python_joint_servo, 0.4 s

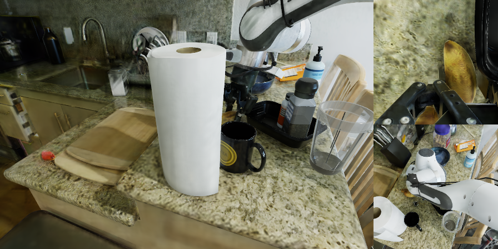R joints 6 26 -3 -97 17 125 -86, 676 78 20, 4 19 -98, -98 20 0, 47. Camera 270 566 373, 68 -51 -53, -60 -80 -2
arm.servo_j([0.106, 0.457, -0.059, -1.692, 0.290, 2.177, -1.502])
arm.gripper.move(0.047)

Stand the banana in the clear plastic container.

arm.servo_j([0.106, 0.456, -0.059, -1.690, 0.289, 2.175, -1.502])
arm.gripper.move(0.033)
